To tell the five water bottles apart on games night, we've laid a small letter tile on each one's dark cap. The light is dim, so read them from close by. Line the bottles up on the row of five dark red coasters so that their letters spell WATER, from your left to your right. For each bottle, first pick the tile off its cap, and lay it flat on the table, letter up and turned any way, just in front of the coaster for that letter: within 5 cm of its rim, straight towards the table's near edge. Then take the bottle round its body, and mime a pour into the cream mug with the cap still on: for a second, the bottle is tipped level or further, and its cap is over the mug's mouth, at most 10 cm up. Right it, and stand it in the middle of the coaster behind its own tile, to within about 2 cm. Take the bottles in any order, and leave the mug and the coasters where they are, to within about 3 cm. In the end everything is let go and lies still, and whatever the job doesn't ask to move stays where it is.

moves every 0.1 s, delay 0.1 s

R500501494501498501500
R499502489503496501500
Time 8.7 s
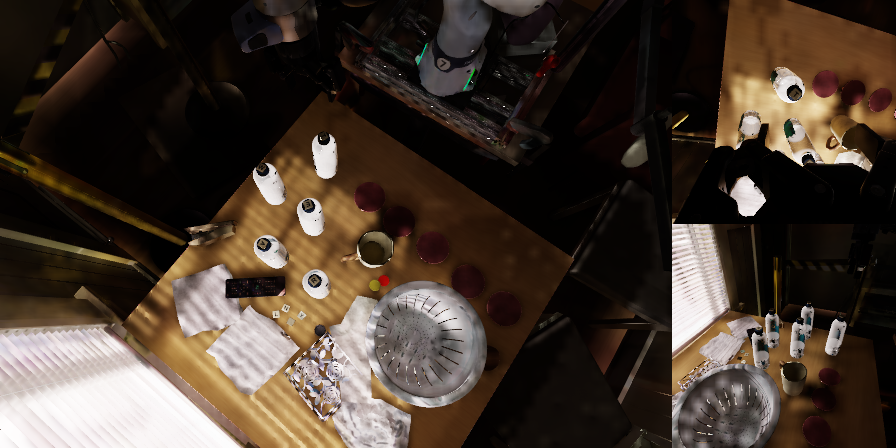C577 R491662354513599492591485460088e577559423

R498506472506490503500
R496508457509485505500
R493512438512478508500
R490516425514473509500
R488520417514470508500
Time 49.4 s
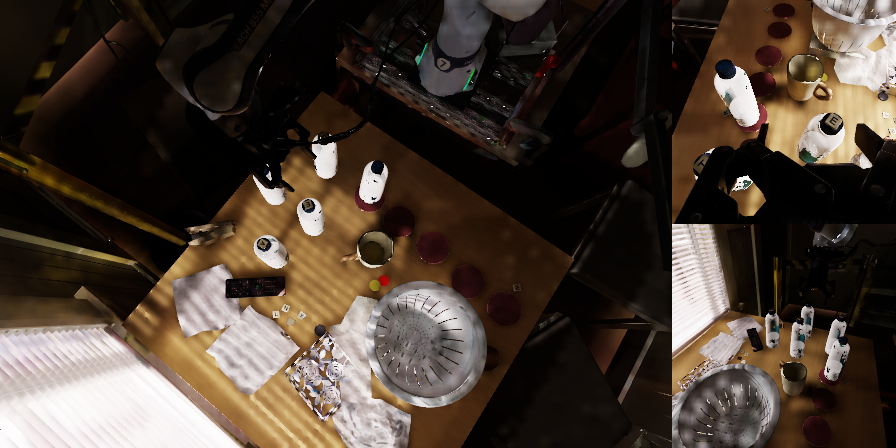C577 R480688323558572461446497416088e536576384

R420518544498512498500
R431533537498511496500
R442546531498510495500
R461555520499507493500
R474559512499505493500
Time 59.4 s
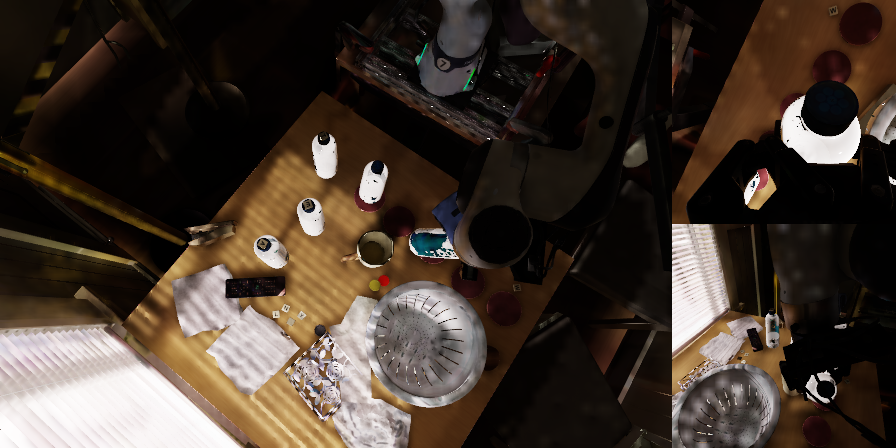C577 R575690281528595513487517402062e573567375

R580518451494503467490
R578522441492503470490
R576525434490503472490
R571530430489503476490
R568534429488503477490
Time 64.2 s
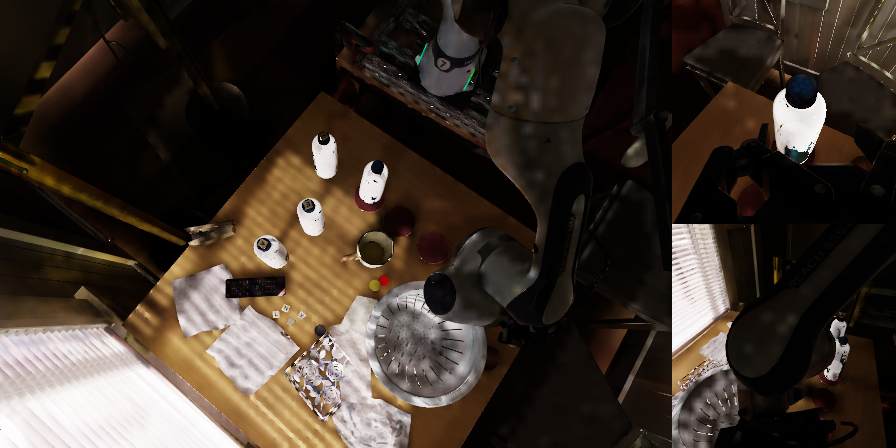C577 R605706246574566490485502401088e567590348

R413463526501499508500
R412471528502501509500
R412478529503503510500
R411486529504504510500
R411491529505505510500
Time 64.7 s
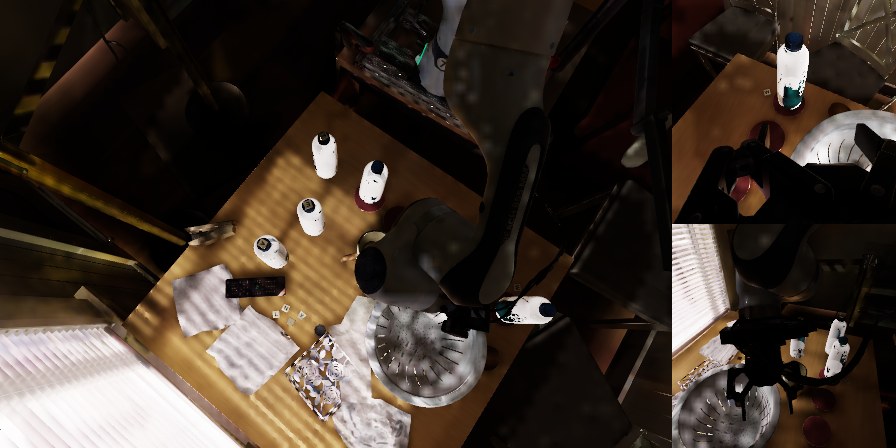C577 R570691253568572488483500401088e559581358

R410495529506506510500
R409496528507507510500
R409497526507507510493
R408497523506508511493
R407497522506508511486
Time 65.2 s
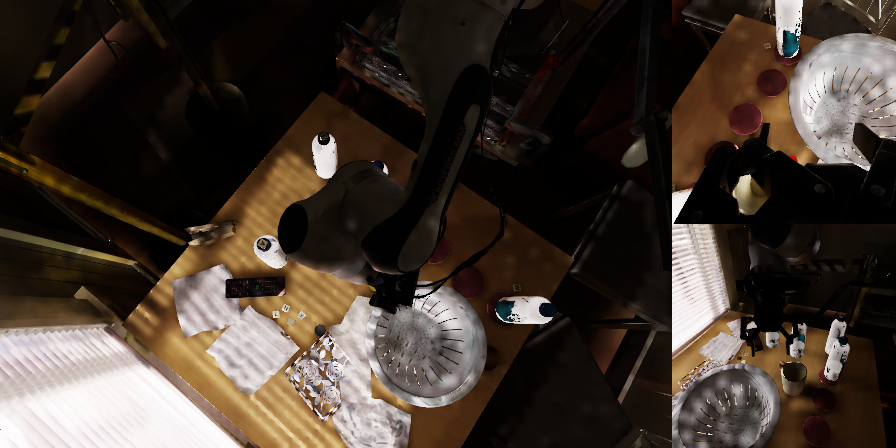C577 R534687264558580486473502404081e553578364

R407498522506508511490
R406499522506508512483
R405501521507509512490
R405505521507509512482
R404509520507509512488
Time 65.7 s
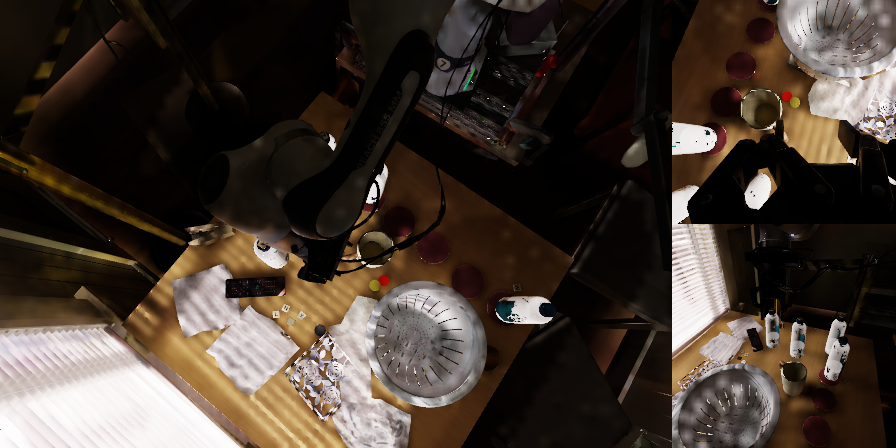C577 R500682275545588482461502408058e547579367

R405515520507508513482
R406519519507508513491
R421527514506507511493
R433533509506506510500
R454543502505503508500
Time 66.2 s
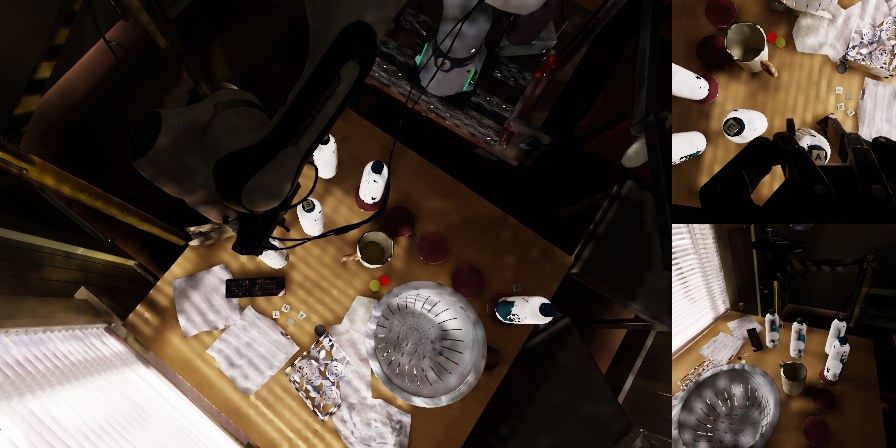C577 R470683285532593482451500413040e540583366

R468549496504501507500
R479547493503500505500
R485541492502499505500
R487529492501499504500
R489520491501499504500
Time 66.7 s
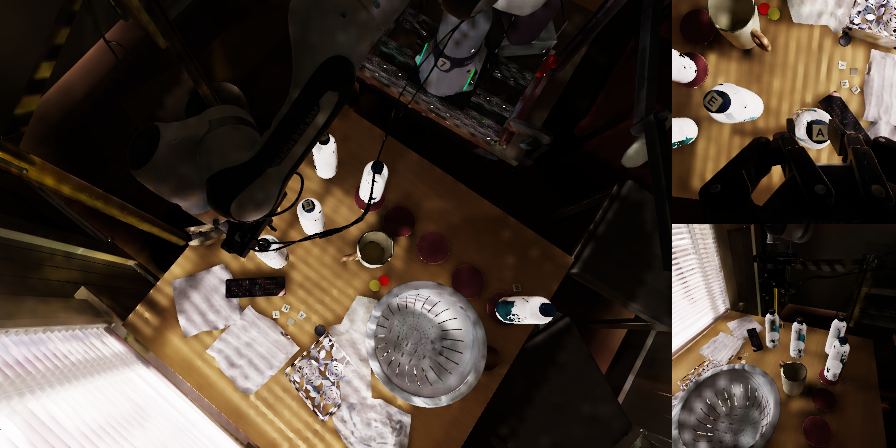C577 R464694287530594484448502414040e537588363

R490514491500498504500
R490512491500498504500
R491513492500499503500
R491514492500499503500
R492513494500499503500
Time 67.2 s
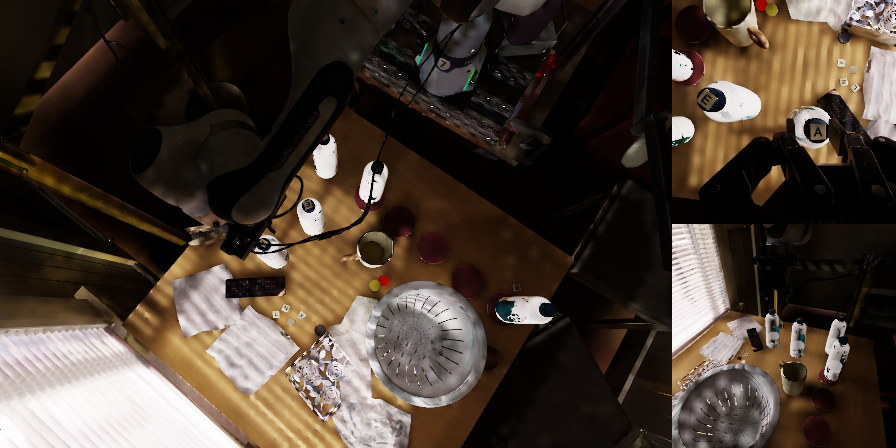C577 R463695285528595484448501414040e536590362

R494511496
R496506499
R497501501
R498497501
R499496502
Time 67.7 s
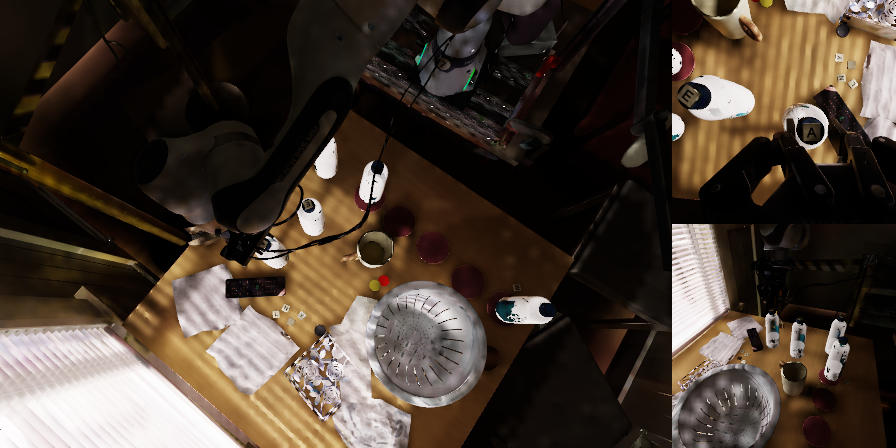C577 R462699284526595485449500414040e535592361

R501497502
R503498502
R504499501
R504499501
R503499502
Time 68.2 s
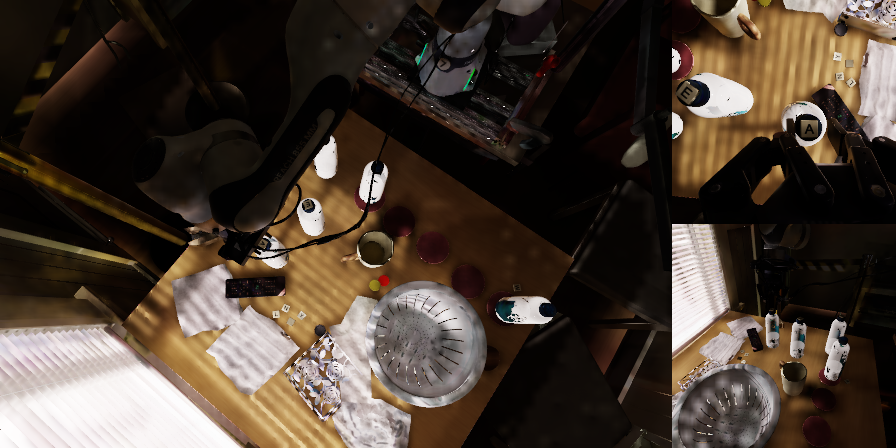C577 R461698284526595484449500414040e535592361

R503499502
R502498502
R503502501501500499487
R503505500501500499487
R503505500501500499490
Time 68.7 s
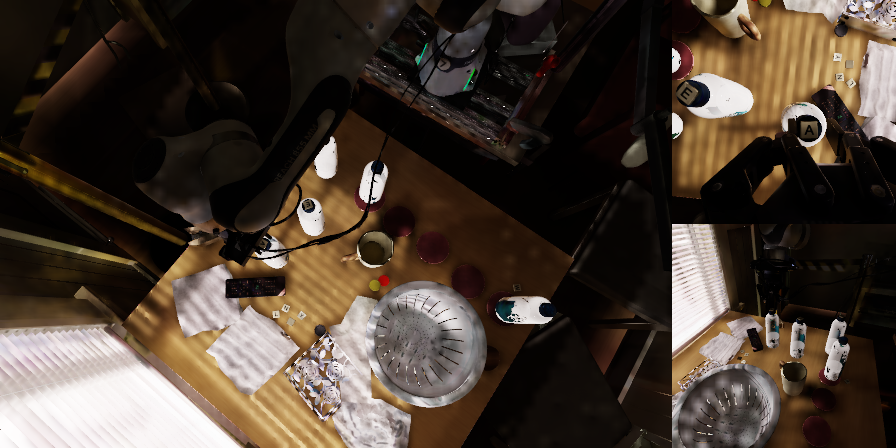C577 R461698284526595484449500414027e535592361

R503505501
R502505501
R502504501
R502504501
R502504501
R501503501501500500473
R501502500500500500473
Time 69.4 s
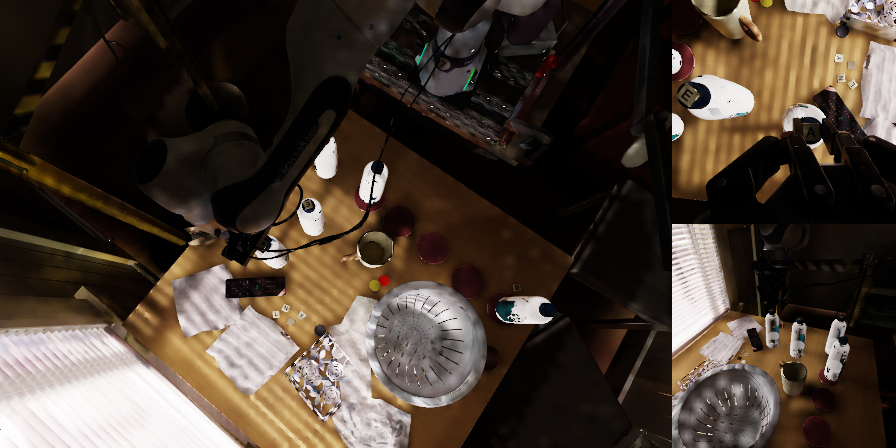C577 R462699284527595485449500414023e535592361

R500500500500500500477
R500500500500500500482
R500500500500500500482
R500500500500500500482
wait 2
R500493500
R500486500
R506476500500499500490
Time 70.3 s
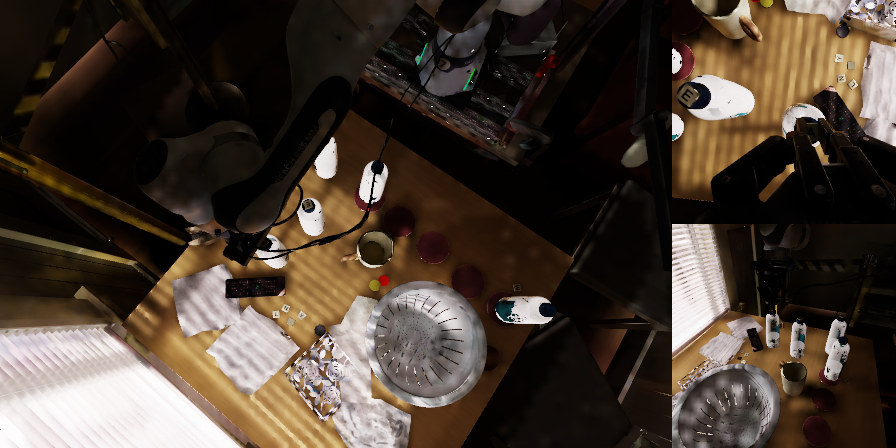C577 R462699284527595485449500414018e535591361

R511467500501498499490
R530469500501496499490
R546475500502494498490
R569489501502492498490
R586501504503490498490
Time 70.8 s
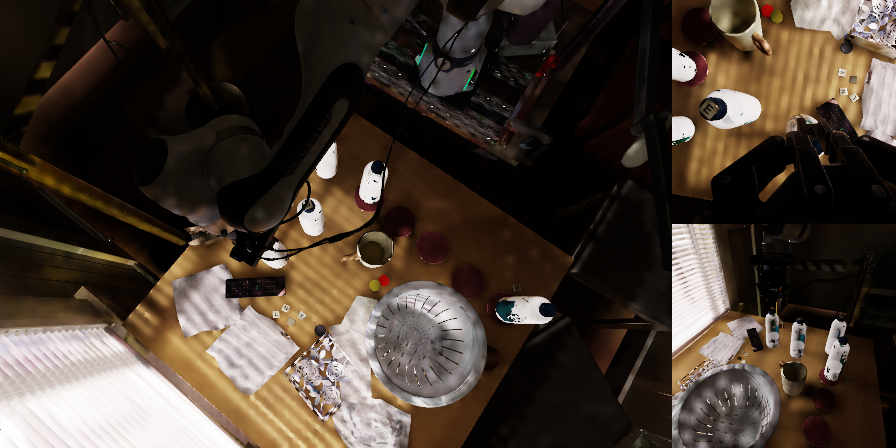C577 R472692283530595488455503411018e540587362

R596509506502489498490
R598513507501488499490
R597515509500488500490
R594516511499488501490
R593516512498488502490
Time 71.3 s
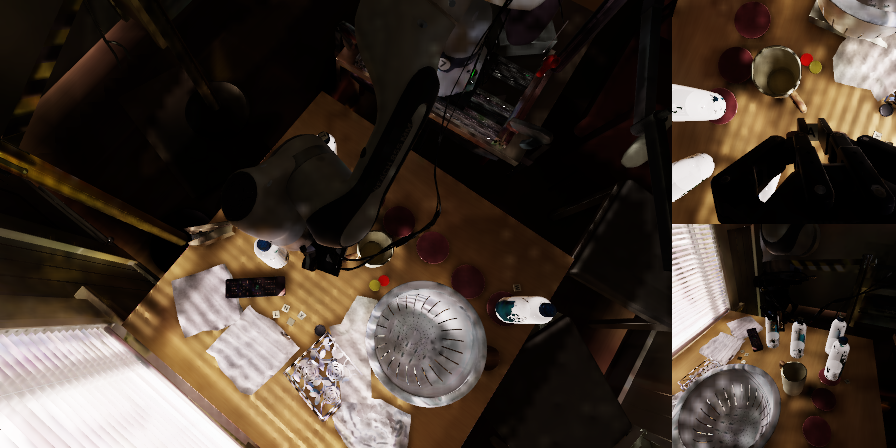C577 R505698282536593497469509405018e551579364

R591516512497488502490
R591517512497487503490
R590518511497487503490
R589520510496488503490
R587521509496488503490
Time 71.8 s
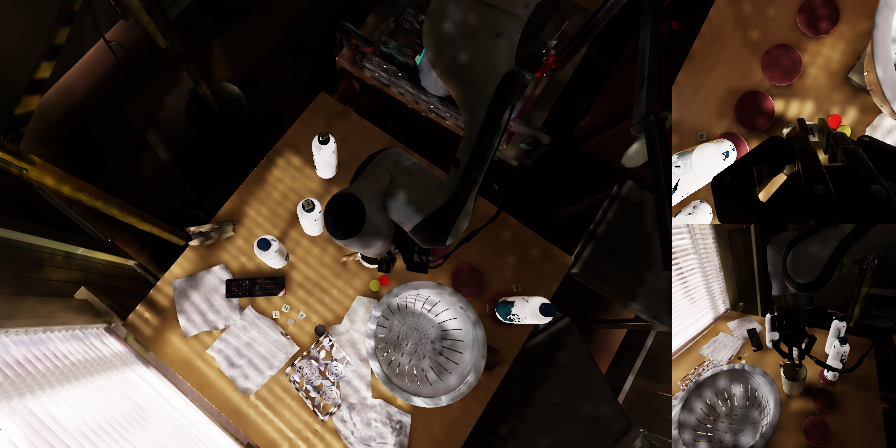C577 R545709284536593505489509401018e563574366

R586524506495489503490
R585526503495491503490
R584530499494492502490
R583535495495493502490
R579543491495494502490
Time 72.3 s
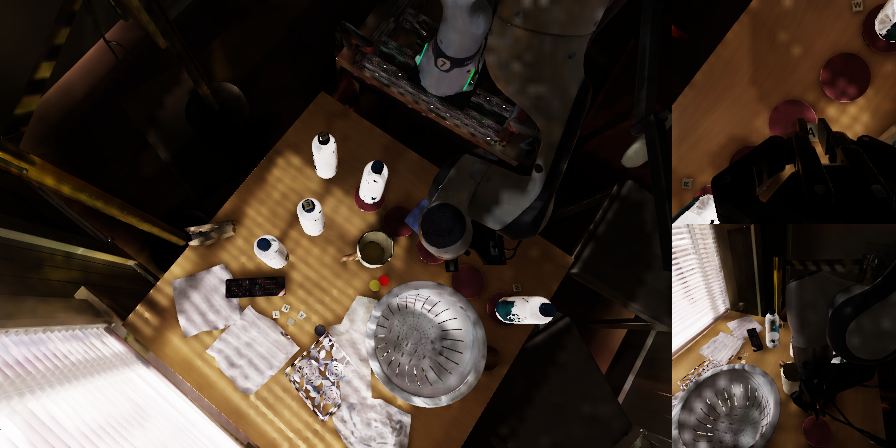C577 R580720286532594508507506400018e572575363

R576551488495495502490
R564557486495497501490
R553560485496499500490
R532556484497501500490
R516551483497502500490
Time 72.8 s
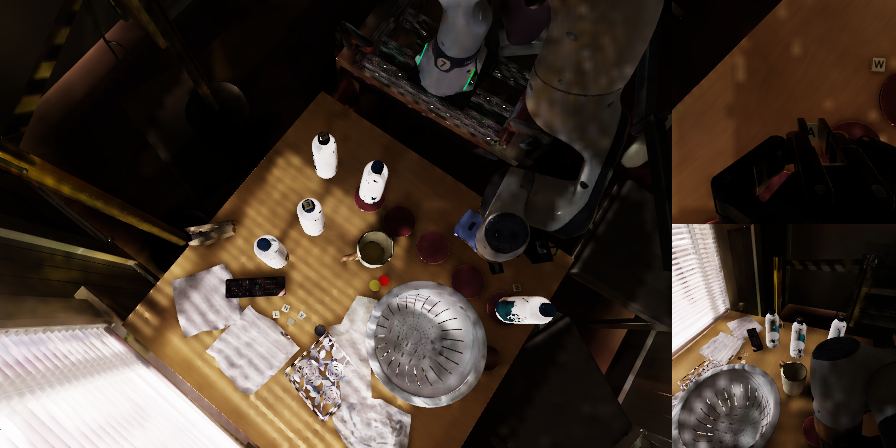C577 R604737287530595508517503401018e579582354

R504540483497503500490
R500530484497503499490
R500517485497503499490
R500508486497503499490
R500502486497503499490
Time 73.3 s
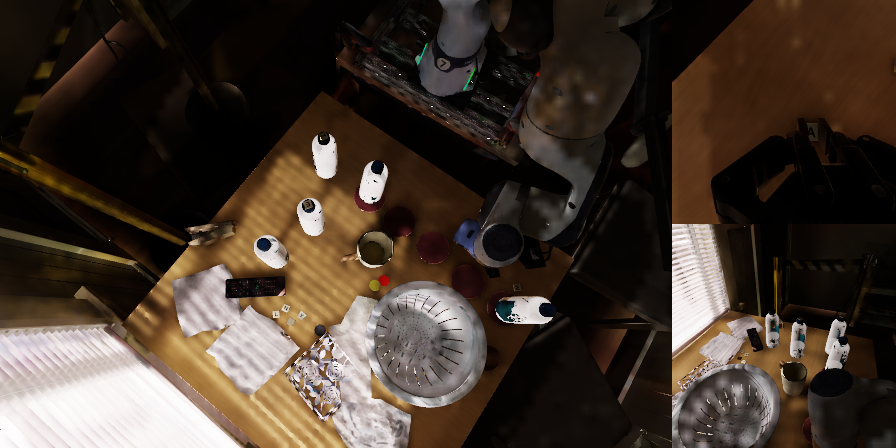C577 R606750285530595508516503401018e580592345

R500500487497503499490
R500500489497503499490
R499500490497502499490
R499501492497502499490
R499501495
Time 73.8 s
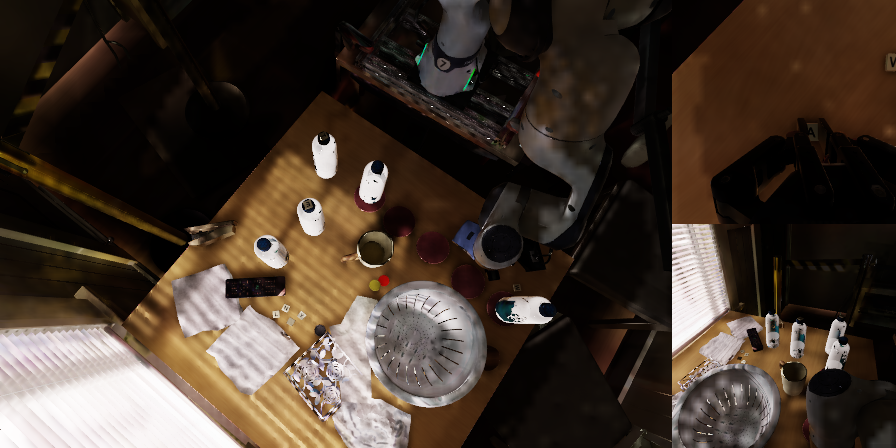C577 R606750283530595506515501401018e580592345

R500501497
hold
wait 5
R499502501
R499504501
R499504501500500500516
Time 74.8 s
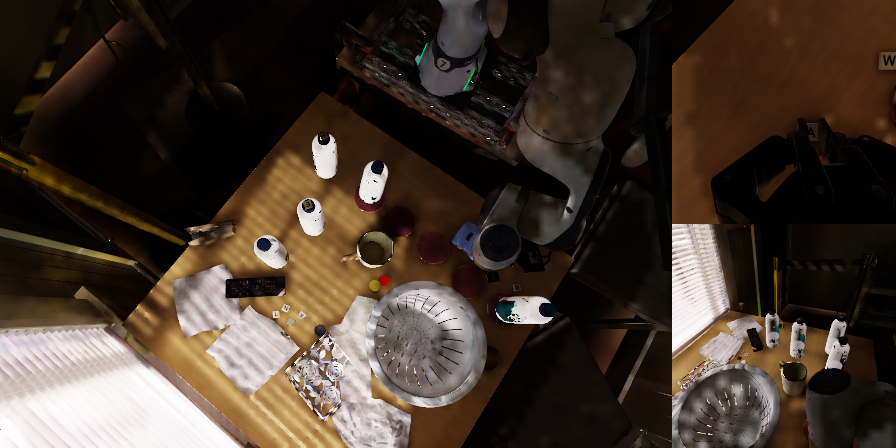C577 R606750282531595504514500401018e580593344

R500502501501500500516
R500492500501500500516
R500483499500500500508
R493467502501501500500
R487452505502502500500
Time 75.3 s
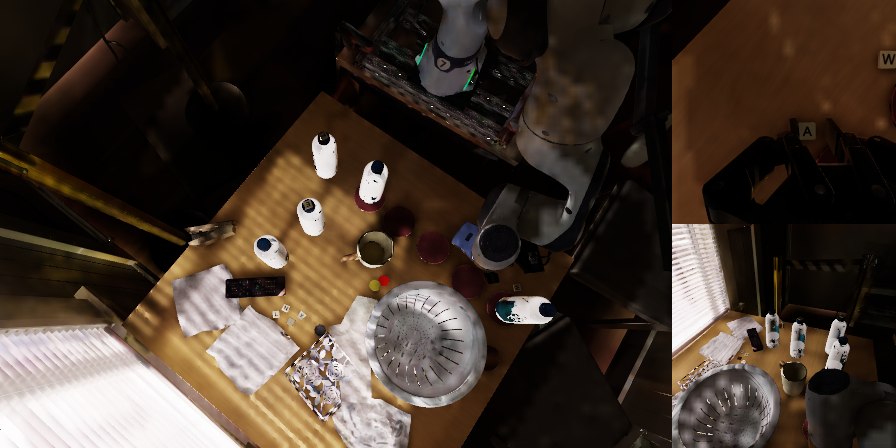C577 R606750281531595503514499401034e579592345

R465439514505505498510
R445431524507509497510
R426431532508512495518
R417433537508514494511
R415438539507515493520
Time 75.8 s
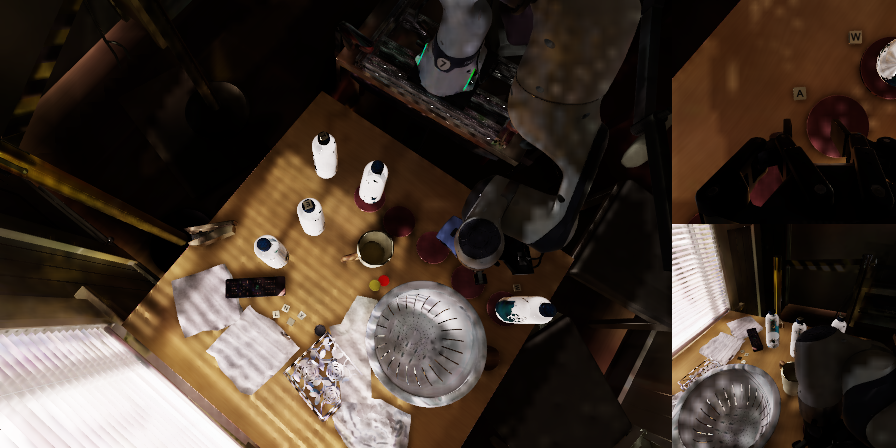C577 R587731282535594503503502400055e573581355

R416443539505515492511
R419447537504515491520
R421450535503515490511
R422452532501516490519
R422453529500516490511
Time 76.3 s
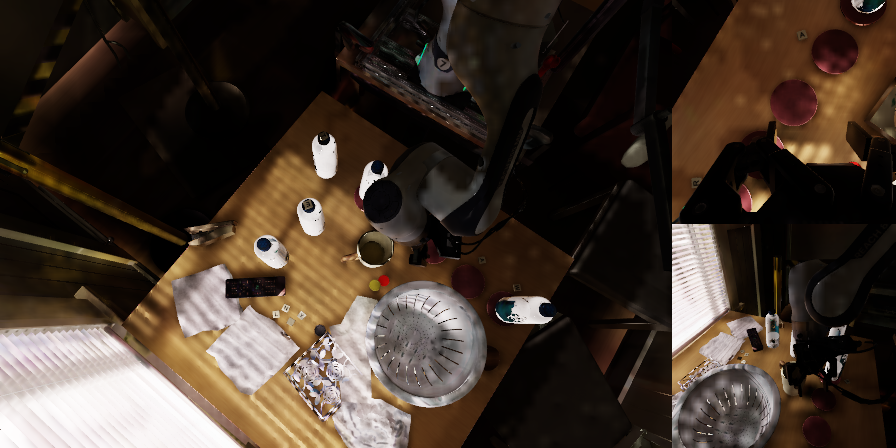C577 R552714291544590497483505402076e562572369

R422454525499517490512
R421455522498517490500
R420458520497517490500
R418461519497517490500
R417465518496518490500
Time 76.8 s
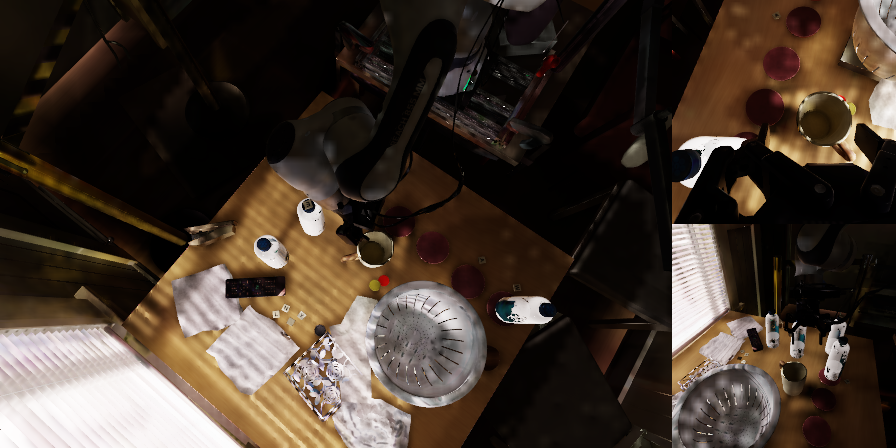C577 R518699299550584481461503408088e553570377

R415470516496518490500
R412481514496518491500
R410490511496518491500
R410506505496518491500
R410517500495517491500
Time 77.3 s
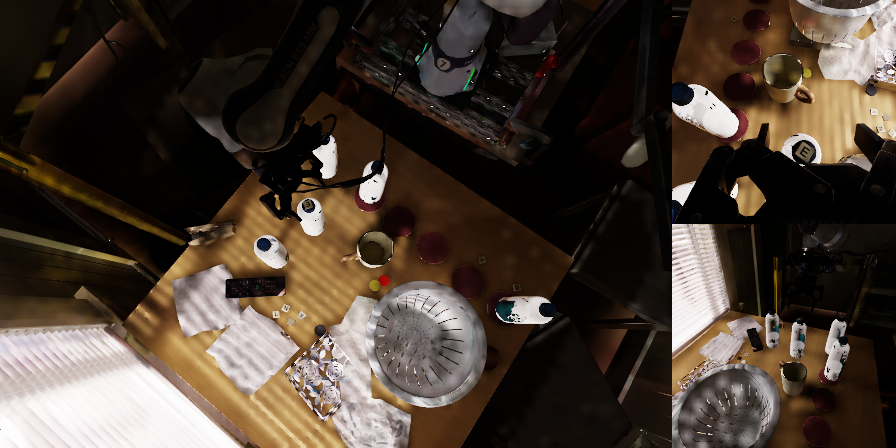C577 R483690304549578460438498421088e541576378

R419535489495515491500
R427549480495513490500
R446555472496510491500
R462556466497507491500
R478543470499504493500
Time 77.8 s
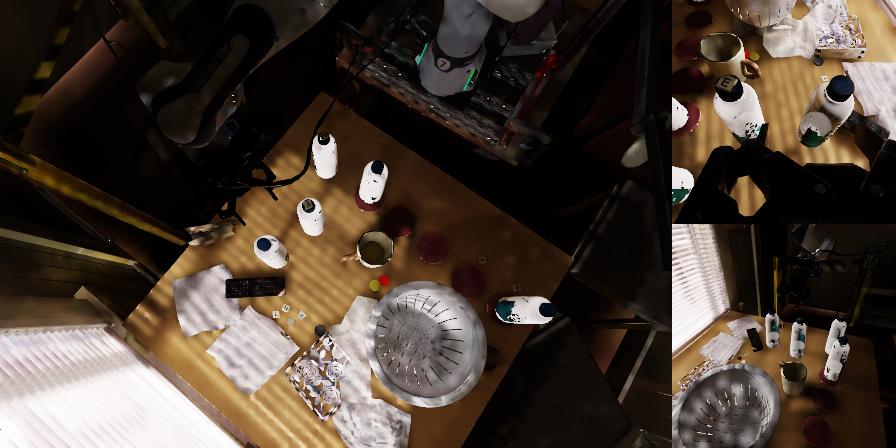C577 R457705299545569444424497435088e524592373

R487529476500502494500
R493513485501501496500
R496501492501501496500
R498495498502501496500
R499494500502501496500
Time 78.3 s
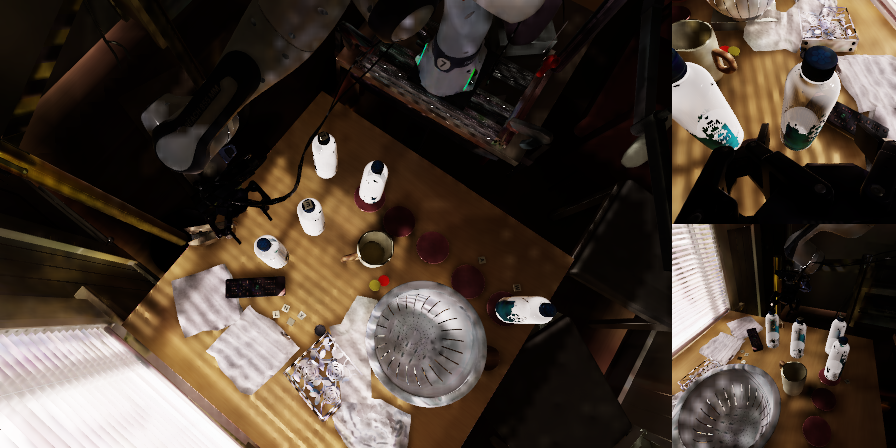C577 R454714292545567442423496436088e518604369

R501495502503501496500
R502496502503501495500
R503497502503500496500
R502499502502500497500
R501501503
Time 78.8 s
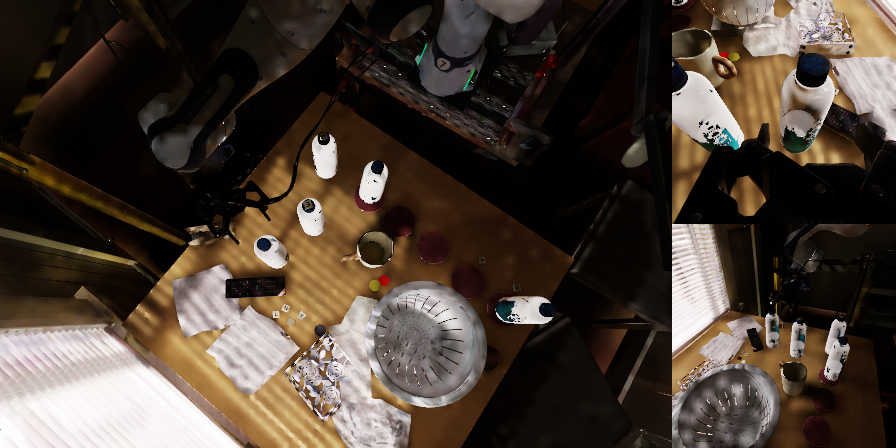C577 R454712292547566441422499437088e518604369

R501503503
R501502503
R500501502
hold
hold
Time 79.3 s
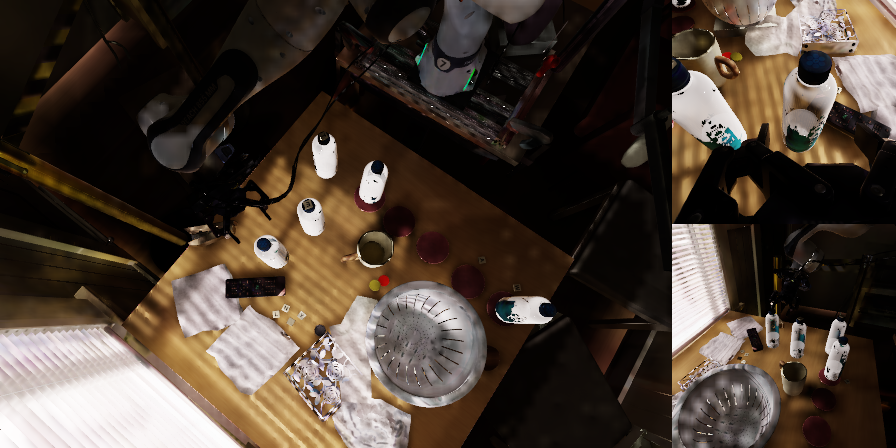C577 R454713293548566442423501437088e517604369

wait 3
R503502497
R506504493
R513509483
R520514474500499501500
R523518470
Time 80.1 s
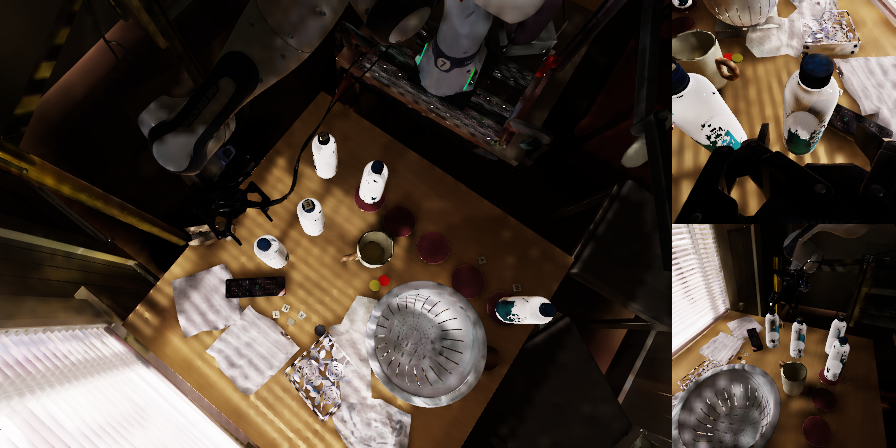C577 R457713290549566443424501435088e518605368

R522519469
R517517473501502502500
R513514478500503502500
R507510485500504502460
R502506490499504502460
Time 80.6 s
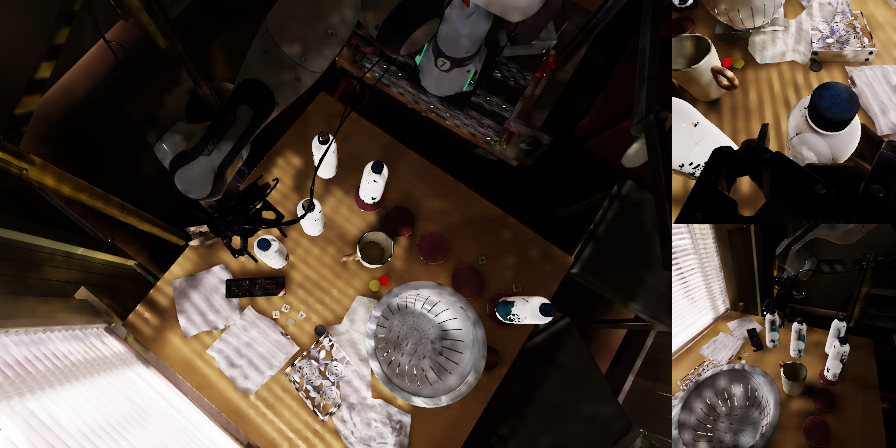C577 R465719282551567446426502433084e520607364

R499503494499504501460
R498502496499504501460
R497501497499504501460
R497501497498504501460
R497494498498503502460
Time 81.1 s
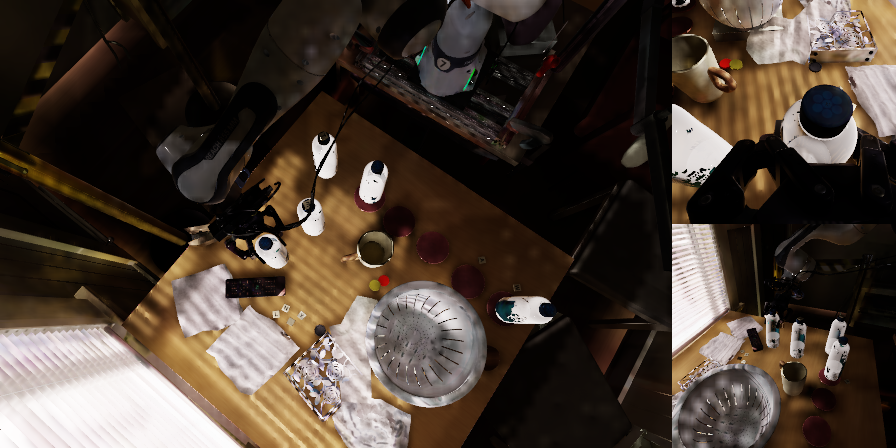C577 R465719281550567445425502434062e520607364

R497486499499503502460
R502469495501504499490
R507451491502505497490
R521436481507507491490
R535428475512508486490
